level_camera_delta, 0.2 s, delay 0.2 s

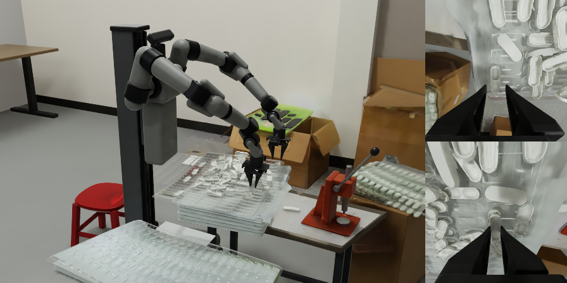R 168 800 1671, -9 100 1, 94 8 -33, 18. L 298 775 1916, -5 99 -13, -94 0 35, 36. Camera 899, 0 34 94, 100 0 0

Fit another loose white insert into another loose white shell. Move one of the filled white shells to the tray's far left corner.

R499501500500500500493 L500500500500500500501
